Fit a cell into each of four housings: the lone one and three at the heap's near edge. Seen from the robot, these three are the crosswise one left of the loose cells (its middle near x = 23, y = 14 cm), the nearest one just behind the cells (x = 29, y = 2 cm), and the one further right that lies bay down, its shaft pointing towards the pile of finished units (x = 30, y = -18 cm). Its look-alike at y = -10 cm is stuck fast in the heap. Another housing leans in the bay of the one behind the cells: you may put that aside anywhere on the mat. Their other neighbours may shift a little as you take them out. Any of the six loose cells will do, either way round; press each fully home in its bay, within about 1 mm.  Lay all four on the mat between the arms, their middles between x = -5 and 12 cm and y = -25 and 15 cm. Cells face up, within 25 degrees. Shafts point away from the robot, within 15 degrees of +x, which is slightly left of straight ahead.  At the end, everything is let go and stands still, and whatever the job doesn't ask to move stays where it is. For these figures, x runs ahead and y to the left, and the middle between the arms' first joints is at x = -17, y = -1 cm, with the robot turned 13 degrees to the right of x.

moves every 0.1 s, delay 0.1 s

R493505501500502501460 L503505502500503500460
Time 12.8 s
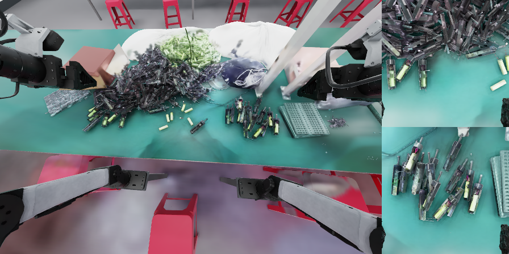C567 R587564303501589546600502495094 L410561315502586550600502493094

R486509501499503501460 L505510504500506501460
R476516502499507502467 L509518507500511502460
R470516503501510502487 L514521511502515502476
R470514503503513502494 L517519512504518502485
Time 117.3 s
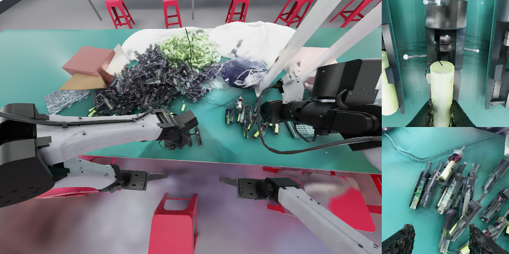C567 R566589307490578561599500516046 L479635285503600502599497514014

L503505501
L503505501
L502504501
L502502501
hold
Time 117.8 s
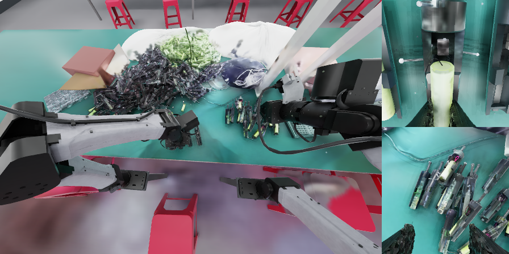C567 R566589307490578561599500516046 L480636285502600501599498514014

hold
hold
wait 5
L499500499499499501514
L499500499499499501508
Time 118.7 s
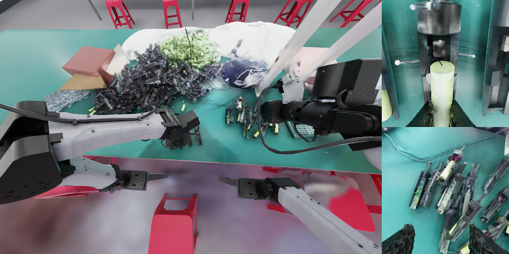C567 R566589307490578561599500516046 L480636285502600501599498514014

L499500499499500500506
L498500498
L498500498
L498500498
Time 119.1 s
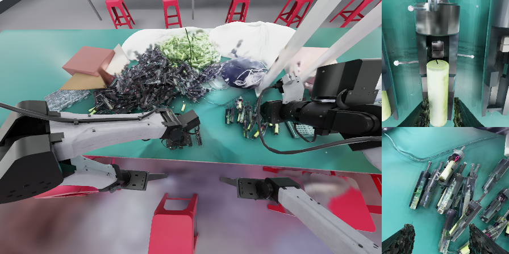C567 R566589307490578561599500516046 L480636285501600501599498514021

L498500499
L498498499
L499497500501500499500
L499493502502500498505
L499489506503500497505
L498488508503500496500
L499487510503500496500
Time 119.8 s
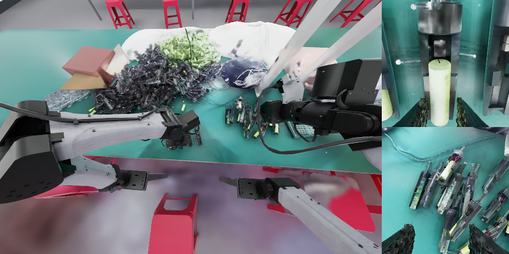C567 R566589307490578561599500516046 L480636285501600501599499514026

L498487512504500496500
L499488511503501496500
L500487510504502496500
L501487510504502495500
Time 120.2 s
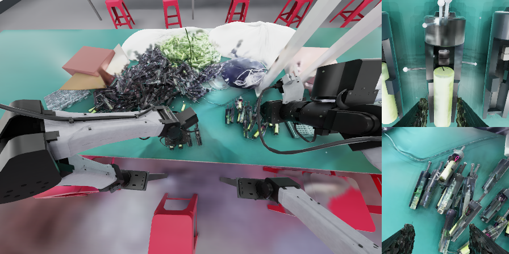C567 R566589307490578561599500516046 L479635287502600502599498515026

L502487509504502496500
L502488508503501496500
L503490506503501496500
L503490506503501496500
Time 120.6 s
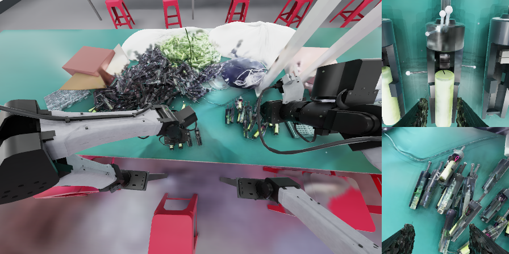C567 R566589307490578561599500516046 L479634288503600502599497515026

L503490506503501496500
L503490506503501496500
L503491506503501497500
L503494504
L502498502
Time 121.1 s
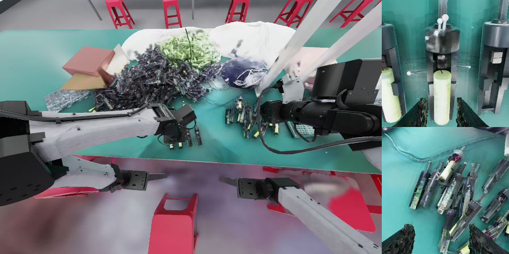C567 R566589307490578561599500516046 L479632289505600504599494514026

L502499502
L502499502
L502499502
L502499502
L502499502
L502499501
hold
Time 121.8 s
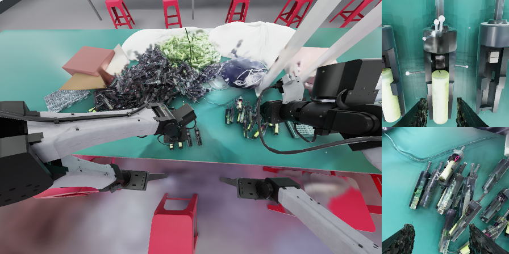C567 R566589307490578561599500516046 L479632289506600504599494514026

hold
hold
L500500500500500500483
L500500500500500500483
L500500500500500500491
